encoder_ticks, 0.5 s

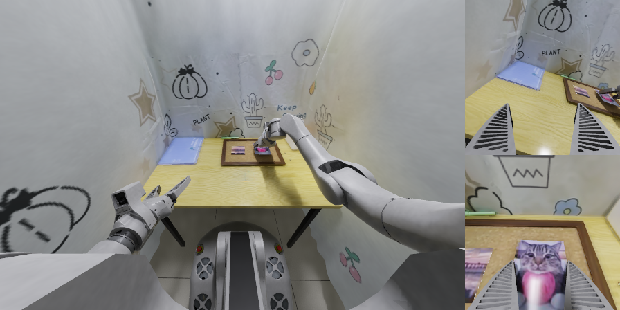R joints -29 -12 -20 -73 51 -63 -36, 629 -173 51, 66 0 -75, -1 -100 0, 91. L joints 141 -17 -10 -168 -16 32 -11, 214 259 172, 93 0 -37, 11 -95 29, 119. Camera -112 23 572, 78 1 -63, 0 -100 -2
1717,1906,1816,1220,2631,1335,1641,91,3650,1860,1937,137,1862,2407,1924,119

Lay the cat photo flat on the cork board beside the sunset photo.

1718,1898,1803,1246,2617,1366,1663,90,3650,1860,1937,137,1862,2407,1924,120
